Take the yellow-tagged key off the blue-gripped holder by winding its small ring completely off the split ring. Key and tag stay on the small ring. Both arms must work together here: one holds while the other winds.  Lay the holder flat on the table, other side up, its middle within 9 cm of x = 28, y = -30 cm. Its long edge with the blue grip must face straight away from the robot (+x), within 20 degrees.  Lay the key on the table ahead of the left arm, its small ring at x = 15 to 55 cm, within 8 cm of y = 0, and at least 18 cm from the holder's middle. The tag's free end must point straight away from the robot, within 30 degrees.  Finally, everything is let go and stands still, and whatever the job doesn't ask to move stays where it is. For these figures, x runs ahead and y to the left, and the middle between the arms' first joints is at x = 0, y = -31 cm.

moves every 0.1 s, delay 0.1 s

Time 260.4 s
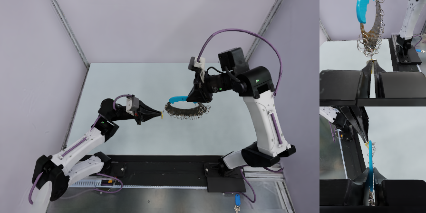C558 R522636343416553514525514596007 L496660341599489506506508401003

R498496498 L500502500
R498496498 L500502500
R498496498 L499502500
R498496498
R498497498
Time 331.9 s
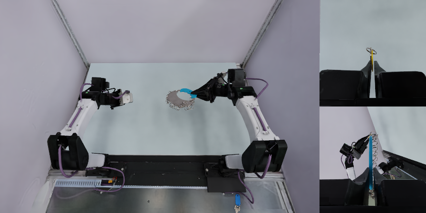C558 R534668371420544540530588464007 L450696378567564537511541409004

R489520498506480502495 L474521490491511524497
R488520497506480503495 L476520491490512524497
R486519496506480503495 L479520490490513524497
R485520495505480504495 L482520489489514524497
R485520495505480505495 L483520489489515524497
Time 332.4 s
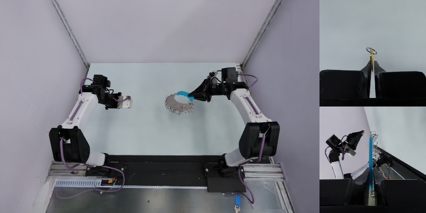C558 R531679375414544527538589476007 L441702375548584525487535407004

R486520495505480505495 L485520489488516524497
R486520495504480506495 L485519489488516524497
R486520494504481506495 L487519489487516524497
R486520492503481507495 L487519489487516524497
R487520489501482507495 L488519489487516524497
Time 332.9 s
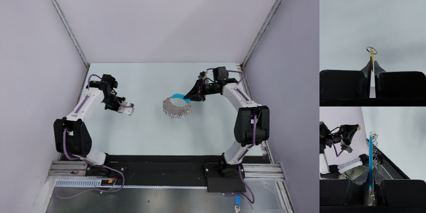C558 R527689378411542514542590491007 L437707372526596509461519410004

R487519489501482507495 L488519489487517524497
R487518488500483507495 L489518490486517524497
R487518487500484508495 L490518490486517524497
R488517486499484508495 L490518490486517524497
R488517486499485508495 L490518490486517525497
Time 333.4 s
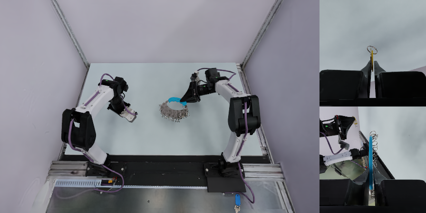C558 R523699380409541502541591505007 L436713370501600497441498419004

R488516487498485509495 L490517489485517525497
R488515485498486509495 L490518489485517525497
R489514485498486509495 L490517489485517526497
R489513484497486509495 L490516490485518526497
R490511484497487509495 L490516489484518526497
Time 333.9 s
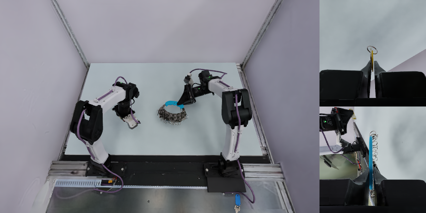C558 R519709382408539491537591519007 L436720368475596489429474435004

R490510484497488510495 L490516489484518527497
R490509482496488510495 L489515489484518527497
R490507482496489510495 L489514489484518527497
R492502483494491509495 L488509490486514522497
R493500481493493508495 L487508490486513522497
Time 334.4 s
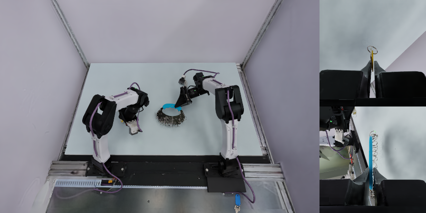C558 R516717382409537482530590531007 L437727367450586487427450454004

R494497482493494508495 L486506490487512521497
R494497483493494508495 L487507489486512521497
R494496483491495508495 L488505489487510518497
R494496483490495508495 L487504489487510518497
R494496482490495507495 L486503489487510519497
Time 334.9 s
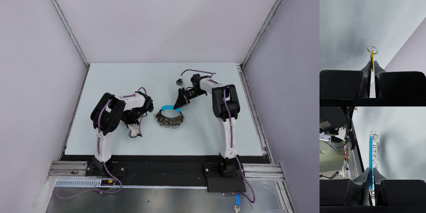C558 R515720382409536478526589538007 L437730367437577489430438465004

R494497483491495507495 L487505488486511520497
R495498482491495506495 L487506488485511520497
R496498482490497505495 L486503488487508517497
R498496483489498504495 L486499489488506514497
R499495483489499503495 L486496489490504512497
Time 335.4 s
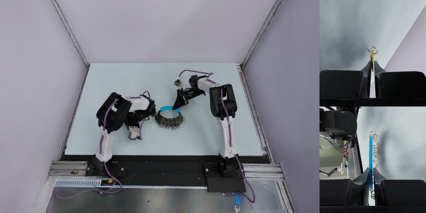C558 R513721382409532474520589542007 L438733367429570492434430474004

R499495483488499503495 L487496489490503511497
R499495484488499502495 L487497489490503511497
R499495484488499502495 L487497489490503511497
R499495485488500502495 L488497489490503510497
R499493487490500502495 L491497491492502508497
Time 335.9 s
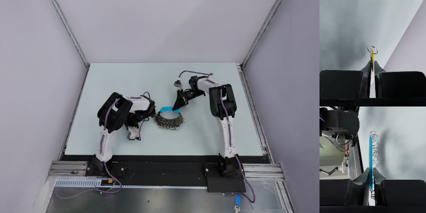C558 R513722381409531473519589541007 L436732367426567492436427476004

R500492490492501502495 L494496494495501505497
R501493492493501501495 L497497497497500502497
R501496494495501500495 L499498499
R501498496496500500495
R501499497
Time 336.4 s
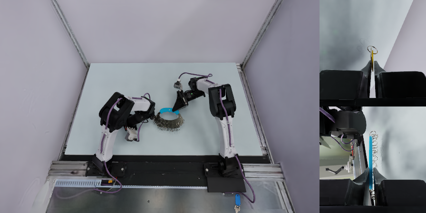C558 R513720378408527471517592534007 L434731364421561489441421483004

hold
hold
R500501502 L502501501
R500501502 L502501501
R500501502 L502501501
R500501502 L502501501
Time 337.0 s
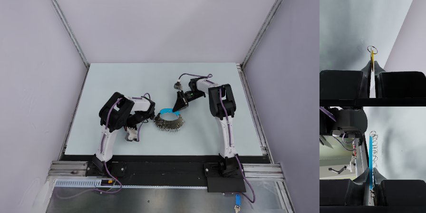C558 R513720377408527470517593532007 L434731364421561489441421484004

R500501502 L502501501
R500501502 L502501501
hold
hold
L502501501
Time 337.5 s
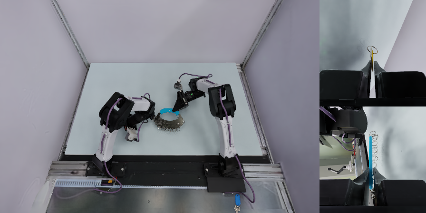C558 R513720377408527470517593532007 L434731364421561488441421483004

L501500501
hold
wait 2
R497506500 L500503501
R495510500 L500506501
R495511500 L500506500
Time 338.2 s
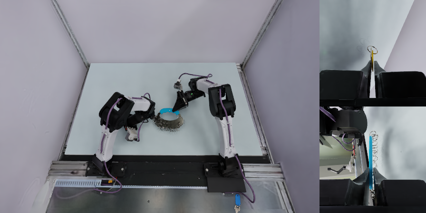C558 R513720378408527470516593533007 L434732364422562489441421483004

R494513500 L500507500
R494513499 L499507499
R495513498 L498507498
R495514497 L498507498
R496514497 L498506498
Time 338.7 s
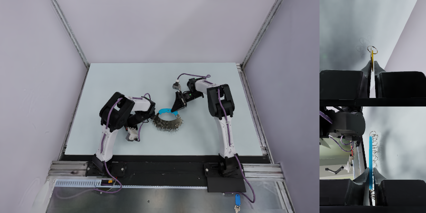C558 R511723378409527470516592534007 L435733365423562489440422482004

R496513498 L498506497
R497513498 L498506497
R498512497 L498505497
R499511497 L497504497
R499510497 L497504497
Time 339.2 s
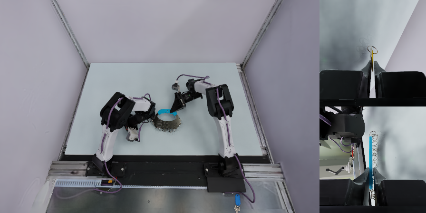C558 R510724378408526470516593533007 L435734365423563490440422481004

R500510497 L497503496
R500510497 L498503496
R500509497 L498502497
R501508498 L497502497
R501507499501500497495 L497501497
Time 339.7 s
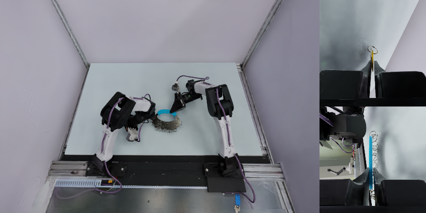C558 R509725378408524470514594532007 L435735365422562489440422482004

R501507499501500496495 L498500498
R502506500502500496495
R502505500502500496495
R502503501503499497495
R502503502503499497495
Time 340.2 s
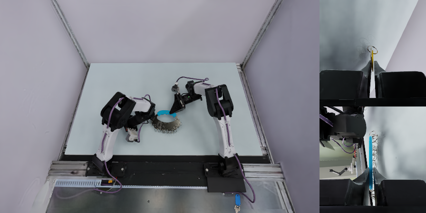C558 R509726377408524470515595529007 L434735364422562489441421483004

R502503502503499497495
R502503502504499498495
R502503502504499498495
R502502502504499498495
R502502502503500498495
R502503502503500498495
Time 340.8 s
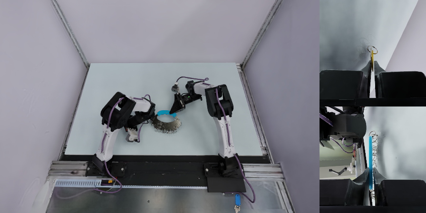C558 R509725377408524470515594530007 L434735364422562489441421483004

R502503502502500498495
R501502501
R501502500
hold
hold
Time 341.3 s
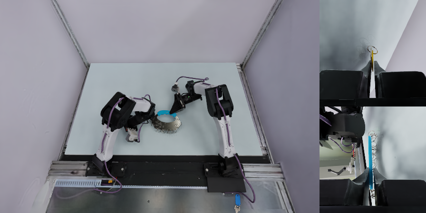C558 R509726377408525470516594531007 L434735364422562489441421483004

hold
hold
hold
hold
hold
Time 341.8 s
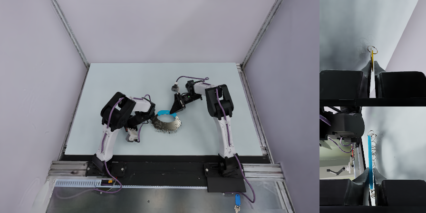C558 R509726377408526470517593532007 L434735364422562489441421483004

hold
hold
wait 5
R502502504
R504502509
R506503513
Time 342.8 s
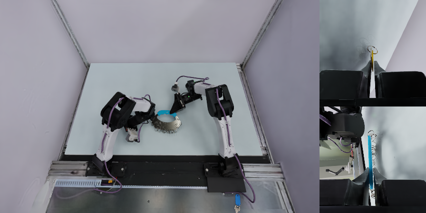C558 R509726377408527470517593533007 L434735364422562489441421483004

R507505517
R506504514505500499538 L499499500500500500514
R506504508511501497538 L498497499500500500511
R503500505516501496533 L500497500500500500509
R497485501518502499500 L501497500
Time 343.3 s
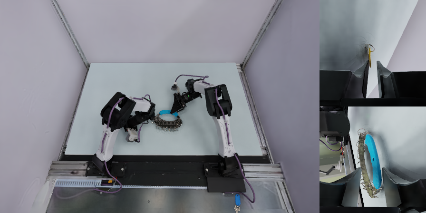C558 R512732380413539470525588540043 L434735364422561489441421483014

R493481505521502498500 L504498501
R490484505521502499500 L507498502
R487487506519501500500 L510498504
R487490506517500502500 L512498504
R488491507515500503500 L512498502
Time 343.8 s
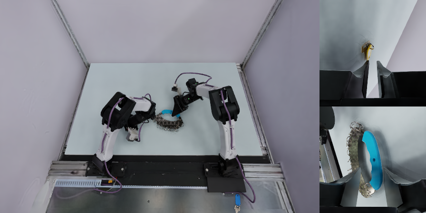C558 R514734379419557483537571561044 L436734365422562489440422483014

R489493507513500503500 L511499500
R491492511508499505500 L510495499
R494492516505499506500 L510491499
R498490520502499507500 L507483499501496498500
R499489524501498507500 L505476498503495495500
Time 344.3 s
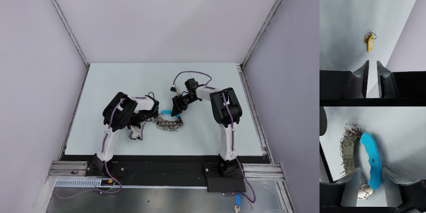C558 R514734381422562491540560570044 L440731367422562490440422484014

R502482525498498509500 L502470498504494492500
R505475522495499509500 L502463500507494489500
R505457516493499510500 L503459501508494488500
R502441511492498511500 L502460502507494488500
R498439504491498512500 L500474500504494491500
